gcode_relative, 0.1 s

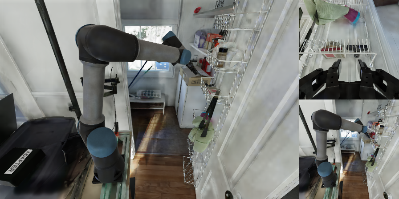R 541 415 371, 67 -17 -72, 25 97 0, 33. Camera 175 -376 655, 6 85 -53, 100 -7 0

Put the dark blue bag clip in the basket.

G91 G1 X0.0 Y0.0 Z0.0 A0.0 B0.0 C0.0 S33.1
